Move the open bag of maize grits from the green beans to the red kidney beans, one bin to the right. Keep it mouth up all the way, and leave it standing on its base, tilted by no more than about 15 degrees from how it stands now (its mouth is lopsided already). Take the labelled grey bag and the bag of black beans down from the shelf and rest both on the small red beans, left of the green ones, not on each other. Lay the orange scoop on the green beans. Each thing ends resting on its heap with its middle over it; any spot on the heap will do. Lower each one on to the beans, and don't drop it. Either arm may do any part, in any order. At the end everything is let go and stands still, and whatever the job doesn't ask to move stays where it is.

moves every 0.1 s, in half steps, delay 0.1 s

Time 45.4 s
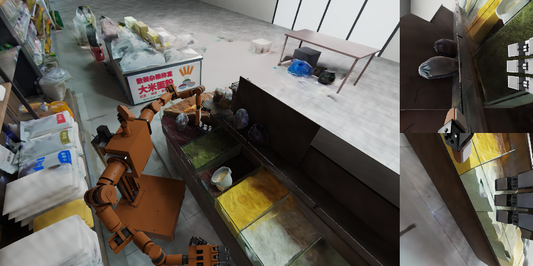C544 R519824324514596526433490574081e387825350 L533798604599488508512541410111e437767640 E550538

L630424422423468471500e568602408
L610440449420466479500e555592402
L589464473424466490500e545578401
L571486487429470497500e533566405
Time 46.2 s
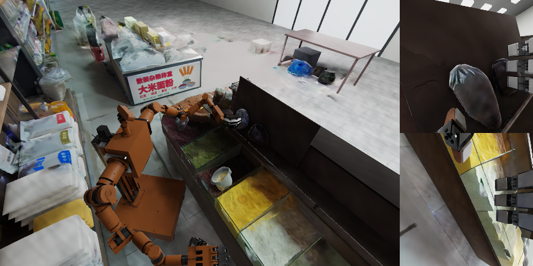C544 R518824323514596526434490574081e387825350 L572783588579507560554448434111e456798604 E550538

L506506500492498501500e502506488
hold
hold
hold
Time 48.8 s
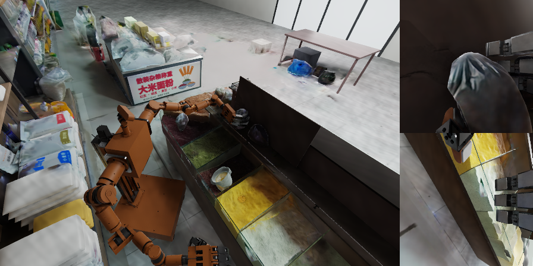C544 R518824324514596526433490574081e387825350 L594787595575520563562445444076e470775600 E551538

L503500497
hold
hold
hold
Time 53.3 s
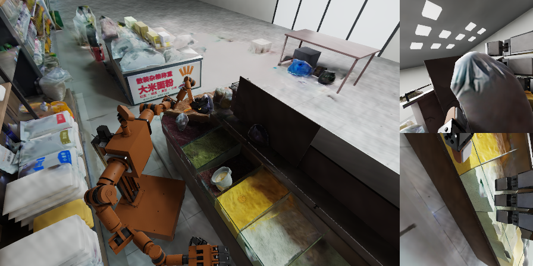C544 R519824324514596526433490574081e388825350 L514753608595486528519453414068e432789637 E551538

hold
L503514503499500502500e496506499
L506554505496502505500e482528493
L503608508492502509500e462556483
L494658513487500515500e440580475
L475698520484498518500e414590468
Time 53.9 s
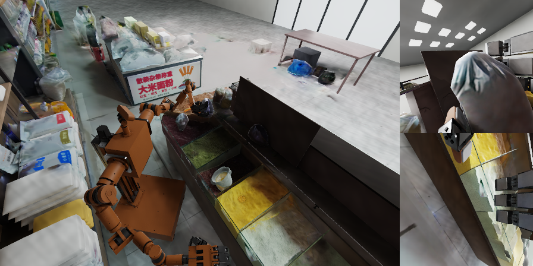C544 R519824324514596526433490574081e387825350 L515769609596490527519450415068e426797634 E551538

L448722524484496518500e389588463
L416734528485492521500e369580459
L385726531486488522500e356562456
L362704530489486522500e353542457
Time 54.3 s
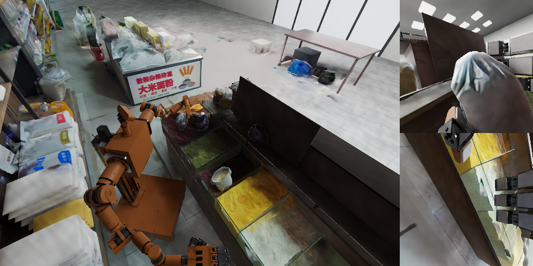C544 R518824323514596526434490574081e387825350 L502815614595505532529444422068e403814626 E551538

L352676526493486520500e362522459
L358638522496486517500e379506463
L384596517497490513500e408498469
L428554510498494509500e449496483
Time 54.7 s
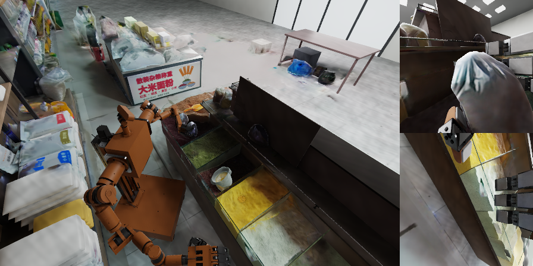C544 R518824323514596526433490574081e387825350 L473848620589518541544445429068e377819618 E551538

L472518502e480498493
L494500500
hold
hold
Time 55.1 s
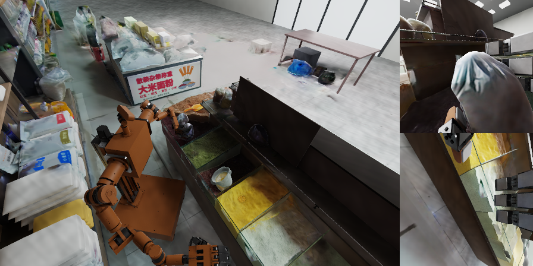C544 R519824324514596526433490574081e388825350 L466853622588520543547446430068e371818616 E551538

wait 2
L498512499
L500524500
L500530500
L501528498e494488513
L500524497e493486515
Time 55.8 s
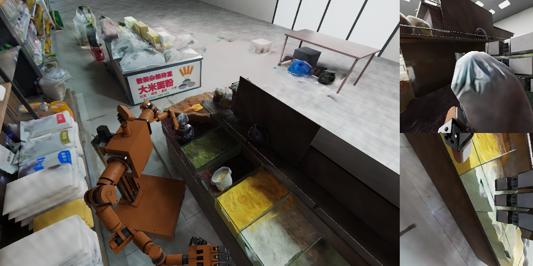C544 R519824324514596526433490574081e388825350 L467858621588520543547446430068e371819616 E551538

L499524502
L499528502
L497518510499500502525
L493510520500500503525
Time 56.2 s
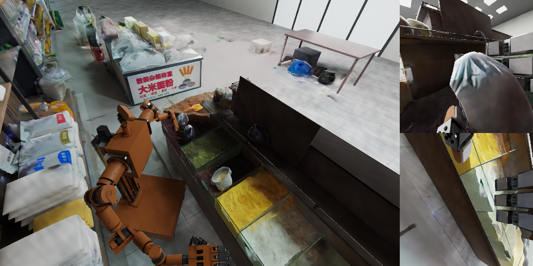C544 R519824324514596526433490574081e387825350 L468859621589516542543443430077e372817619 E551538

L490508523500500506526
L491508523499500504520
L492496512499500504505
L495482503
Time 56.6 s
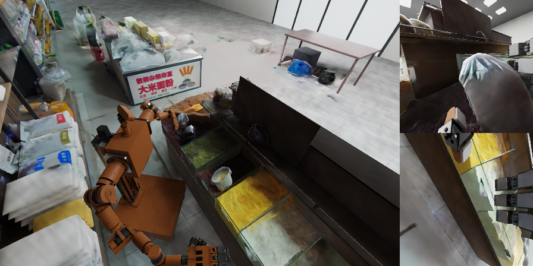C544 R518824323514596526434490574081e387825350 L467860625590516541543443429111e374816621 E551538

L499476502e482486509
L497476500e481484510
L497476500
L500474500
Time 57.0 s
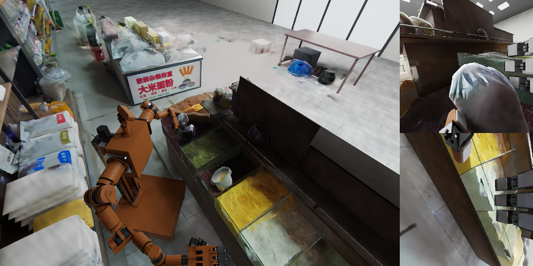C544 R518824323514596526434490574081e387825350 L466856626588520543546445430111e371814622 E551538

L500476500
L500478500
L497476500e481480513
L497474500e477476517
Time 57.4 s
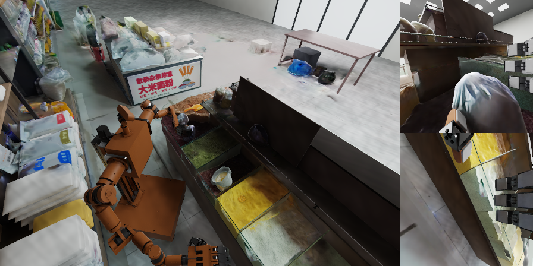C544 R518824323514596526433490574081e387825350 L467850626589518542545445430110e370812623 E551538

L499476502
L499476502
L498474499
L498476499e483476514
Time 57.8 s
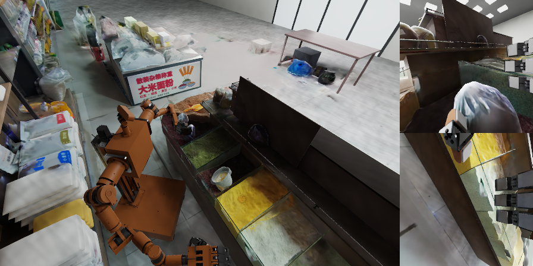C544 R518824323514596526433490574081e387825350 L466844626589519542545444430110e367809626 E551538

L497482500e482472519
L497494500
hold
hold
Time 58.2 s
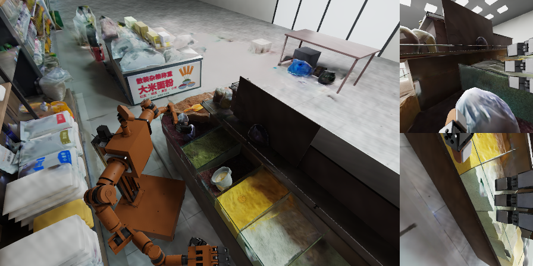C544 R518824323514596526433490574081e387825350 L466840626589518542544444430110e364806628 E551538

hold
hold
hold
hold
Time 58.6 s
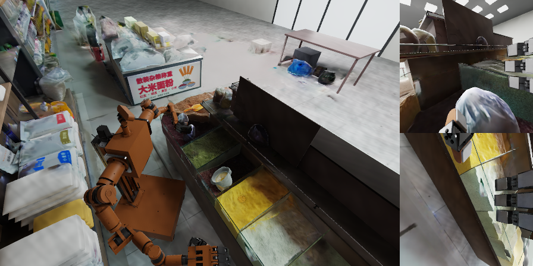C544 R518824323514596526433490574081e387825350 L466840626589519542545444430110e366806628 E551538

L512494508499500502500e515500507
L540472527492502506500e559500526
L570444544485506508500e603494546
L585418549485508508500e625482551
L573414544488506508500e611474543
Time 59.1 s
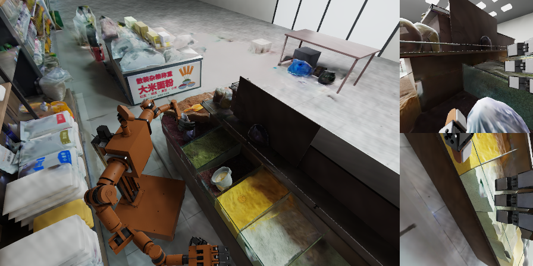C544 R519824324514596526433490574081e388825350 L475833633588528539548443433110e377805634 E551538

L547434528493504502500e573478526
L521470510e529490509
L504494501
hold
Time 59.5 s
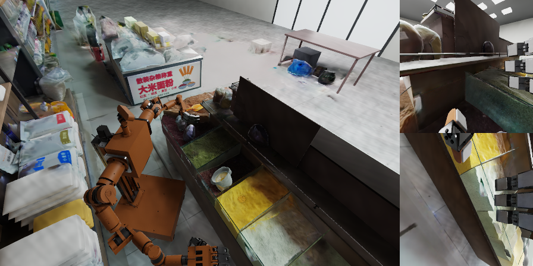C544 R518824323514596526434490574081e387825350 L485822637589531535546440435110e393801639 E551538

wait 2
L505502494503504500500e507498501
L524502478510512498500e523492507
L546500458521522494500e545482512
L561500441535534490500e562470516
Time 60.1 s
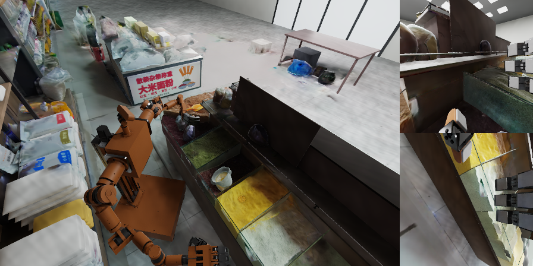C544 R519824324514596526433490574081e387825350 L487823634591528531542443429110e396799640 E551538

L566496435546544487500e577454521
L566492438554550486500e585438523
L561490450564556484500e588418523
L549480474569560481500e582402521
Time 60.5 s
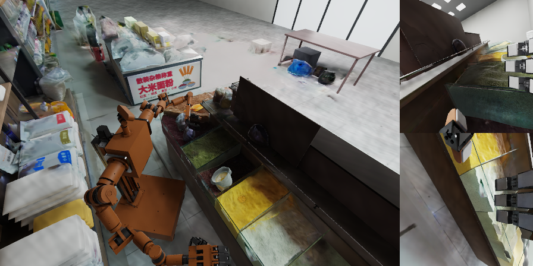C544 R519824324514596526433490574081e387825350 L501822621599511504507471404111e412788644 E551538

L536472504574560482500e569386517
L523462541580560484500e554372514
L507446577581556488500e535364511
L490438604582550496500e516362503
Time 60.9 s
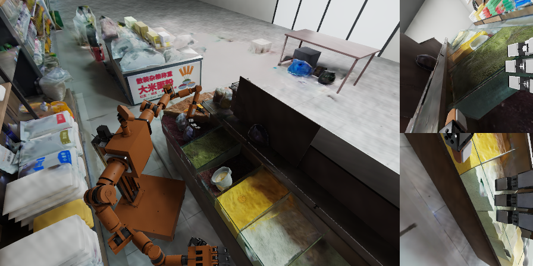C544 R518824323514596526434490574081e387825350 L509816623593507463462527411111e426764648 E551538

L476410637581544498500e494358500
L464398645573534504500e477370496
L449396640563524509500e467388493
L439400627553516511500e458406491
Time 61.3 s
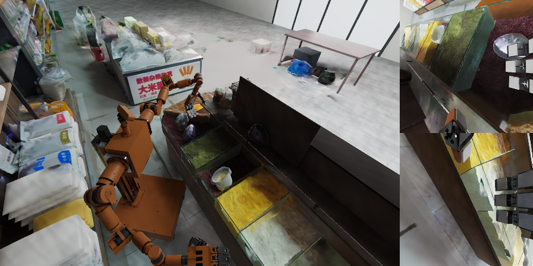C544 R518824323514596526434490574081e387825350 L502798650577535447439565454111e425737647 E551538

L439412609543510511500e458426491
L448432579532504509500e465448491
L470458545519502506500e478472495
L489484517506500502500e491490498
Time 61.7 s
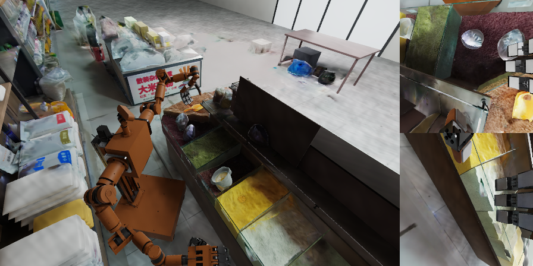C544 R518824323514596526433490574081e387825350 L490782671570555455431569478110e417723646 E551538

L497498503
hold
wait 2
L502506507503502500500e499502502
L506524529507502501500e502514504
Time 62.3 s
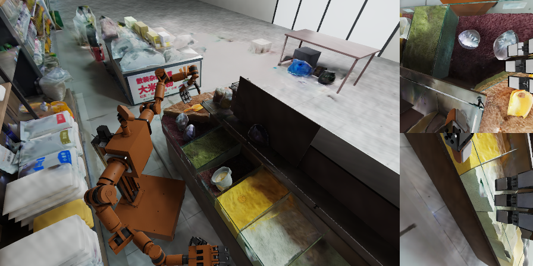C544 R519824324514596526433490574081e388825350 L488781672570556456431569479110e416722646 E551538

L511550557513504503500e508528507
L512572581519508506500e511540509
L509590597525512508500e511552512
L504602606526518512500e512560510
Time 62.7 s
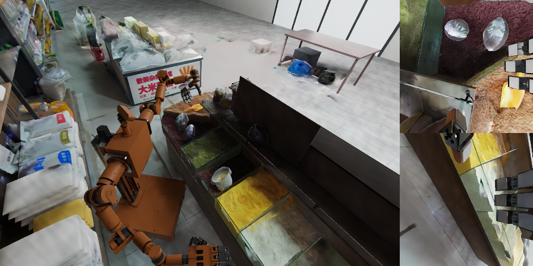C544 R519824324514596526433490574081e387825350 L490793686566563459428569490111e418729647 E551538

L497610608530522518500e511564509
L490612604530526520500e510568506
L483614593528532526500e506570505
L483610578525536529500e504568501
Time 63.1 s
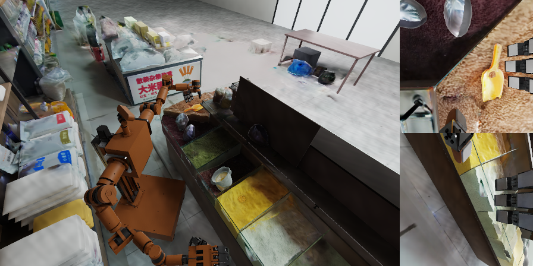C544 R519824324514596526433490574081e387825350 L489816708549579464420558517111e420742649 E551538

L482602561522536530500e502562501
L481592544518534528500e498554499
L482578530515530526500e497546497
L487560518509524521500e497534497
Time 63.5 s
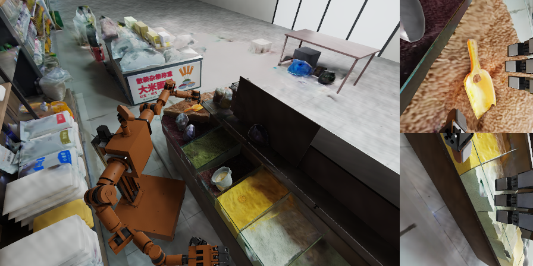C544 R519824324514596526433490574081e387825350 L485838720521592468418535546111e420755649 E551538

L493536508504516511500e498518499
L497514503502506504500e500506500
hold
hold
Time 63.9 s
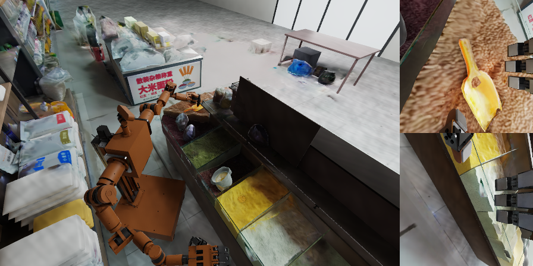C544 R519824324514596526433490574081e387825350 L484844722511594469421527555111e420759649 E551538

hold
hold
L502510501501502498505
L502522501501502498505
L500528500501502498500
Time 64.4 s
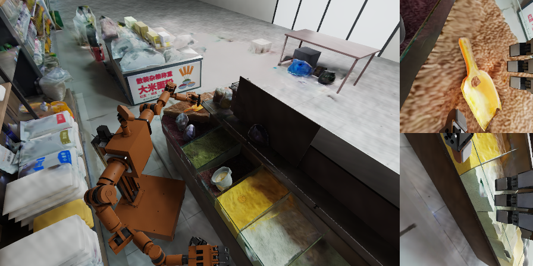C544 R519824324514596526433490574081e387825350 L484845723512595470421528555115e420760649 E551538

L501530498501504498500
L503528500503504500500
L502526501
L500528500
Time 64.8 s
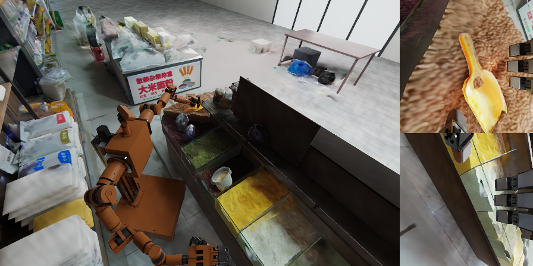C544 R519824324514596526433490574081e387825350 L484852723512595471423527557114e420765648 E551538

L500528500
L500528500
L500528500
L501528498
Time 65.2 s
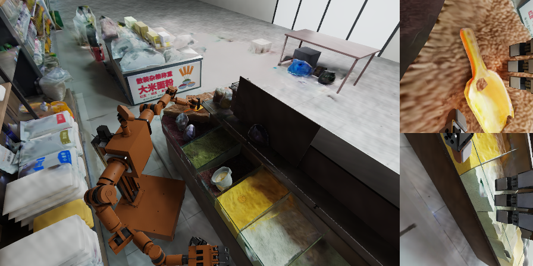C544 R519824324514596526433490574081e387825350 L484858723512595471423527557114e420770647 E551538

L501526498
L499514507500502500470
L500504516501502498470
L499502520500500500485
